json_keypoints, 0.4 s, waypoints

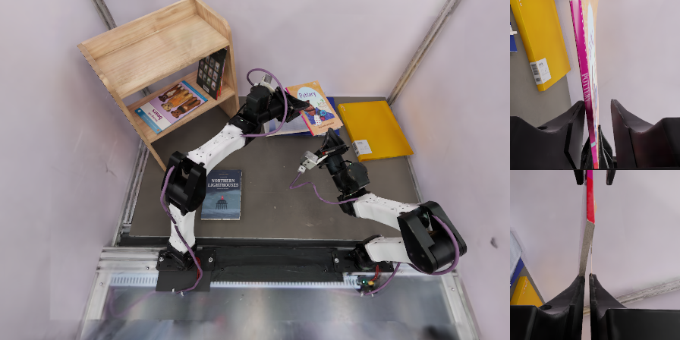R 371 -183 250, 91 36 20, -10 -26 96, 5. L 448 -97 287, 60 -78 -18, -9 -29 95, 24. Camera -153 45 938, 48 2 -88, 1 -100 -2
{"right": {"points": [261.4, -226.7, 225.9, 371.9, -179.7, 237.8, 369.3, -186.3, 261.4]}, "left": {"points": [376.4, -3.5, 308.6, 445.9, -103.8, 308.2, 450.0, -91.0, 266.0]}}

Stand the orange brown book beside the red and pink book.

{"right": {"points": [261.4, -227.0, 225.8, 371.8, -181.2, 240.2, 369.7, -186.6, 259.4]}, "left": {"points": [376.7, -7.8, 303.7, 447.1, -104.6, 290.9, 448.8, -98.8, 271.8]}}
